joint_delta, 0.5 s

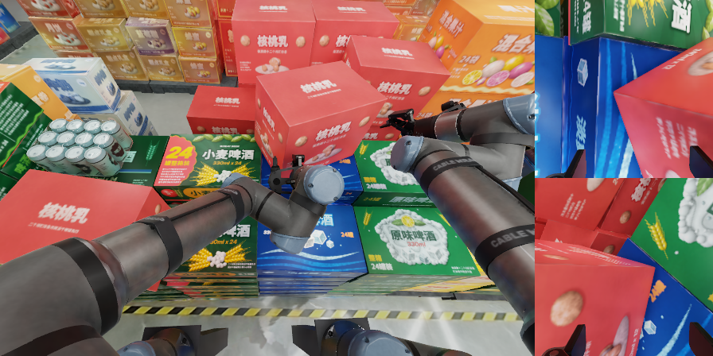R joints -104 -90 -113 -35 113 48, 554 -424 1193, 57 26 -78, -63 -47 -62, 88. L joints -125 -103 -116 -21 111 -121, 485 -130 1084, 60 2 -80, 80 3 60, 87. Camera 90 -10 1671, 56 -4 -83, -4 -100 2

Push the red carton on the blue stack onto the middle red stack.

R558523459550391756500 L503499501503500502501
